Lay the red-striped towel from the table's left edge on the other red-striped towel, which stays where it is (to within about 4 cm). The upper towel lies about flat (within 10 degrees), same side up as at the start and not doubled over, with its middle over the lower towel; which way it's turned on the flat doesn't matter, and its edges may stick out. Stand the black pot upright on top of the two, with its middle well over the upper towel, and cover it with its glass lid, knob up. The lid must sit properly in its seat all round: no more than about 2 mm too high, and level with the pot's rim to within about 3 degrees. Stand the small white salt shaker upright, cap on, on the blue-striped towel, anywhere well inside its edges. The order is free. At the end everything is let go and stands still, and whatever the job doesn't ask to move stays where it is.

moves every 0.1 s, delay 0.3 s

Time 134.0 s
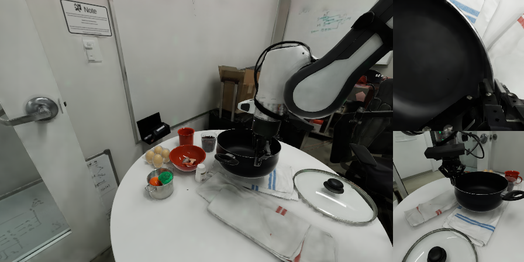C527 R548589356499600500498500400003e618444306

R519485426502497499497
R520485428502497499497
R520486429503497500497
R520486431503497500497
R521487432503497500497
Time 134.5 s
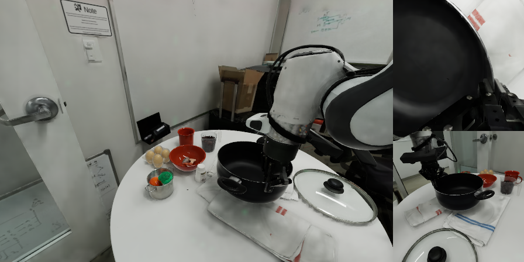C527 R548590329499600501503501400003e617438297

R520490436503498499497
R520492440503498500497
R518503457
R516514472
R515519490
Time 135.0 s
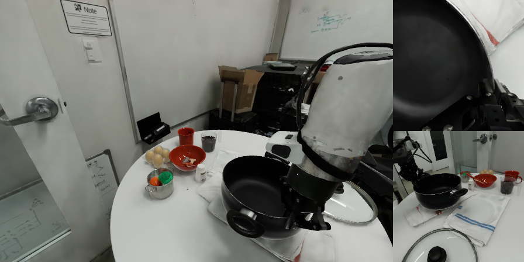C527 R550590304498600503508503400003e615434286

R512521500
R510521505
R507519505
R504512504
R502506503
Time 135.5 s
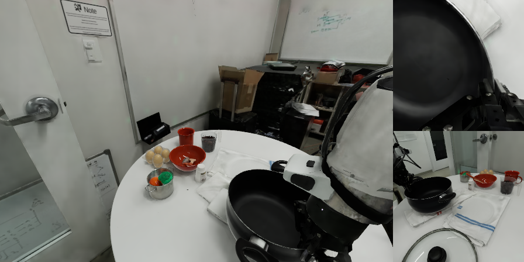C527 R553596296497600503509503400003e612436282

R502502503
R503502503
R504502502
R503501502
R503501501
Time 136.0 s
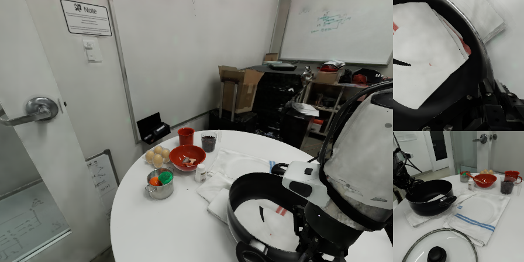C527 R553599296497600504508504400003e609438282

R503500501
R503500501
R503500500
R502500500
R502500499
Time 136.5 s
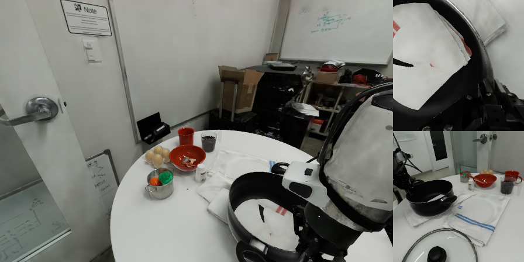C527 R554599297498600505508505400003e609438281

R502500499
R502500499
R502500499
R502500499
R502500499
R502500499500500499537
R502499499500500499537
R502498499500500499534
R502497499500500499525
R503481498500500499516
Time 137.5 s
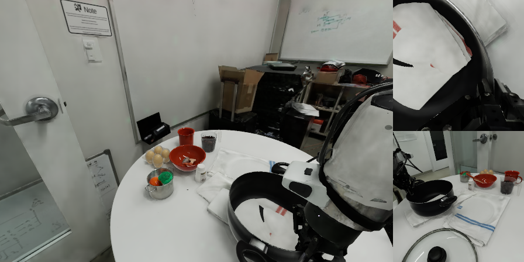C527 R554599297498600505508505400015e609438281

R504465497500500499507
R494453512500504502500
R486446527499509504500
R474459550499514507500
R466476568499517509500
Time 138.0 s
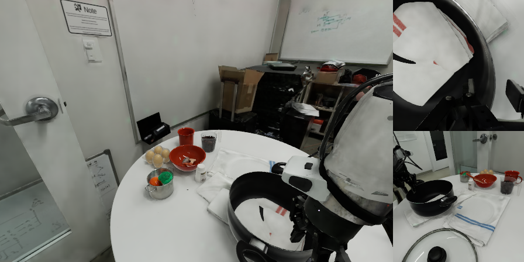C527 R551591299496600506506506400040e613435282

R458493579499517509508
R452505582499517509508
R446512581499516509512
R442517580499516509506
R439521580498515510511
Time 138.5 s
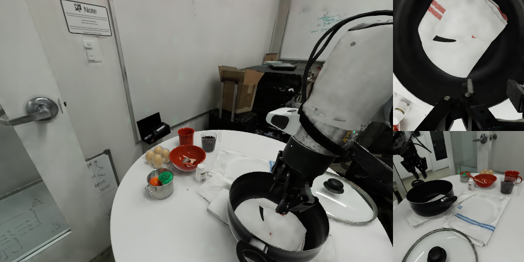C527 R541579322486599509483507402049e619432287

R438525581498516510507
R440532580498515509505
R442538579498514508500
R450540565498512507500
R457539552498509506500
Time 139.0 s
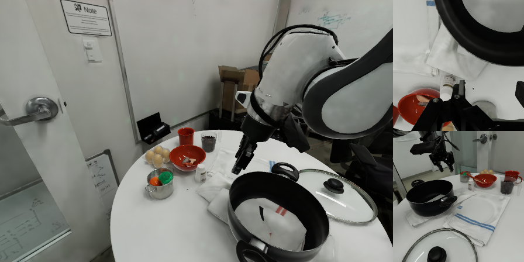C527 R523580353476596514462504408061e612444299

R469533531498506504500
R479525517498503502500
R486518507497502501500
R491513503
R494511501
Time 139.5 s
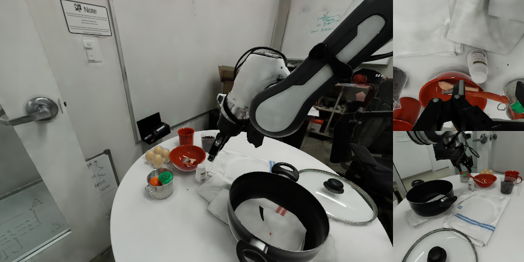C527 R511588371472594518452502412061e606460307

R496511501
R498512501
R499510501
R500506501
hold
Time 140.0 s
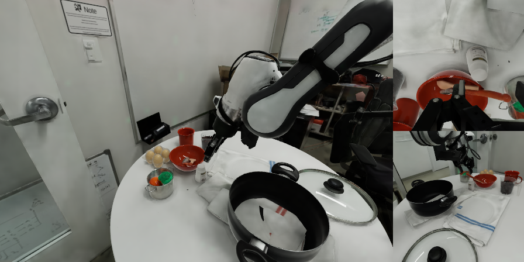C527 R510589371472595516451500413061e605463308

R499498500
R499497499
R500497499
R502498499
R502499499
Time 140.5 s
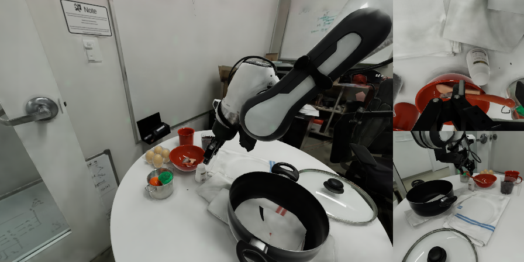C527 R509591372472595516450499413061e605465309

R502499499
R502499499
R502499499
R502499499
R499510502
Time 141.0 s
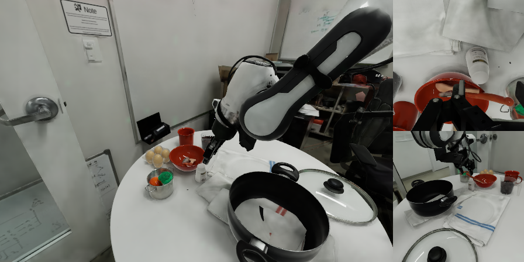C527 R509591372472595515451500413061e605466310

R496521504
R492533507
R488542511
R485546512
R483546513
R483541513
R482536512
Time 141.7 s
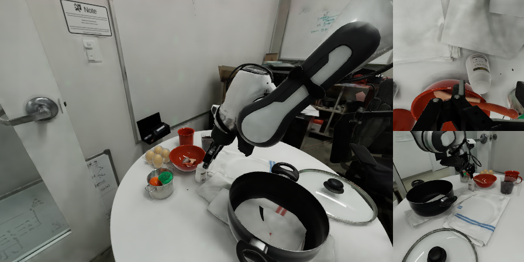C527 R509600372473595514451499413061e603472311

R483530511
R484526510
R486519507
R488513505
R491508504
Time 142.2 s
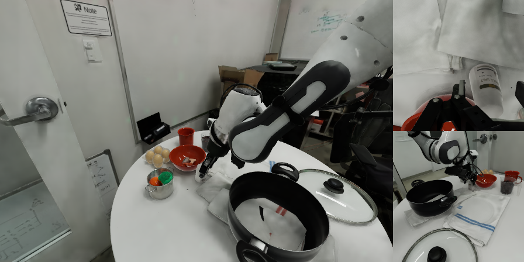C527 R506611375473595514451499413061e601484312

R492505503
R494505502502499501460
R495506502502499501460
R496506501501500500460
R497505502501500500460
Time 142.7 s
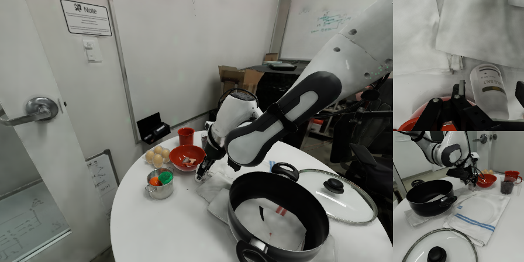C527 R504613376472595515451499413058e601488312

R498503502501500500461
R499503502501500500464
R500503501501500500464
R501503501501500500464
R502503500
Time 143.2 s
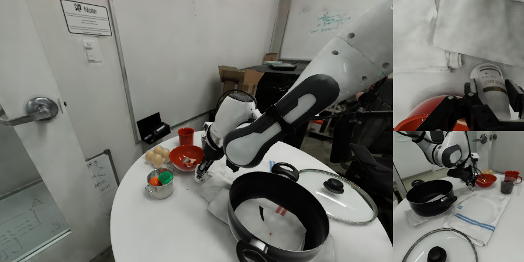C527 R503614376472595515451499413036e600490312

R502503500
R502503500
R502503500
R502503500
R502503500
R502503500
R502503500
R502503500
R506489498
R511475495
R524465500
R537455505
R553458518
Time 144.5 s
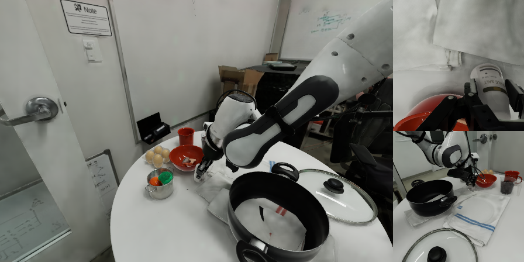C527 R502614376471594516452500413036e601488313

R566465528
R574474533
R574481532
R571483530498498501490
R567483528498498501490
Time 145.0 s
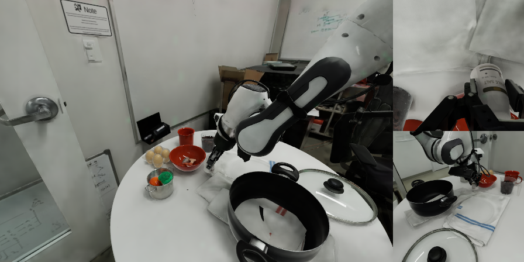C527 R518607387473594518450502414036e607480317

R555489522498497501490
R544495516499497501490
R524501505499497502490
R508507496499497502490
R496509492500497502490
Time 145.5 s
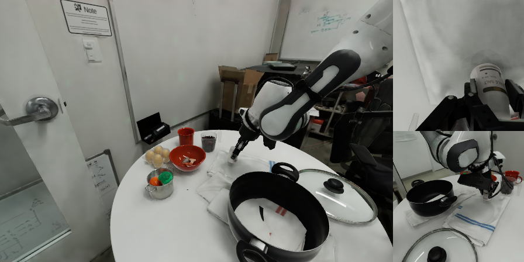C527 R545609403474595517449501414036e619476328

R492510492500498502490
R491503496501498503490
R493502496
R493502496
R494502496
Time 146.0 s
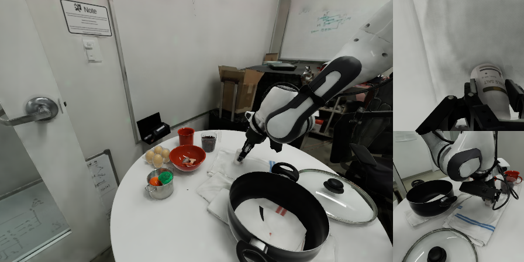C527 R547613402473595517450501413036e622477330

R494502495
R494502495
R494502495
R494502495
R494502495
R494502495
R494502495
R494502495
R494502495
R497501498499498501535
R500499500499498501535
R500498500499498501535
R499495501499498501527
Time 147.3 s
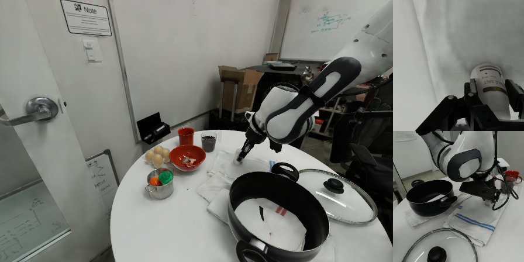C527 R547613402473595517450501413036e622478330

R502475499500498502518
R505458497500498502509
R518435488499499500500
R532417477498500499500
R554417461495501495500
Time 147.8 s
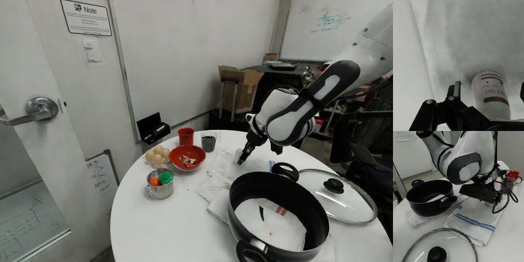C527 R548614403473595517450501413072e624475330

R571423447493503492500
R586439435491504490500
R593451429490505489500
R597462426491506489508
R597467427491506489508
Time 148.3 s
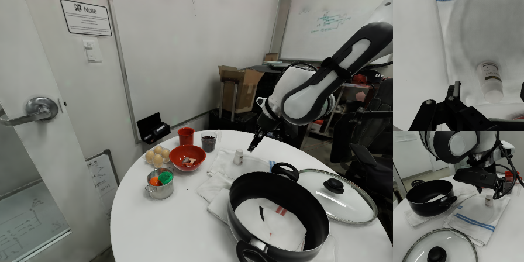C527 R562595398477596515448501414072e631457326

R596473427492506489510
R594476429492506490500
R590484431493506490500
R586492434494505491500
R570496444496504493500
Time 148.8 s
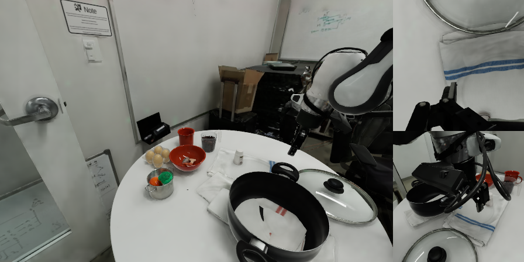C527 R595590378491599506443500418084e641438317

R553498455497503496500
R530494469
R515490480
R506487488
R502485491
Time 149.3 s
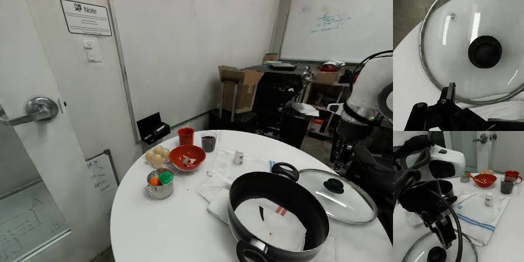C527 R620593361500600499438499421084e646432312

R502485492
R502485492
R501485493
R500488495
R499491497
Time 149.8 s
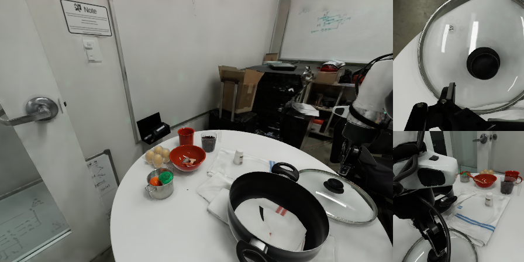C527 R621593360500600499438499421084e647431311

R499496499
hold
R499503501
R499504502
R499504502
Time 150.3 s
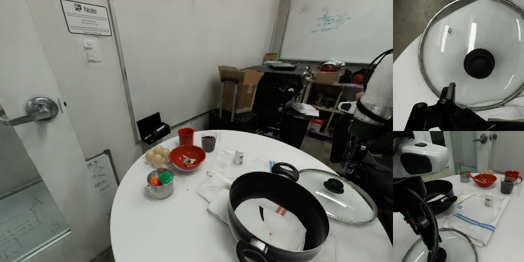C527 R622589358500600500438500421084e648428308

R499504502
R499504502
R499504502
R499503502
R499502503
R499502503
R499501502
hold
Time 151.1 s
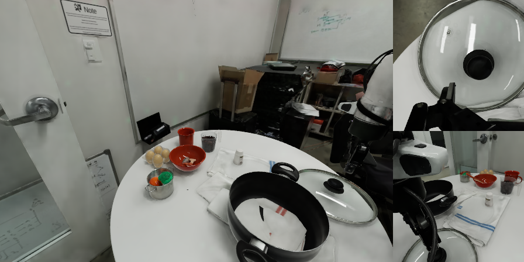C527 R622590358500600500438500421084e648428308

hold
hold
R500512500
R500525500
R500536500
R501544500
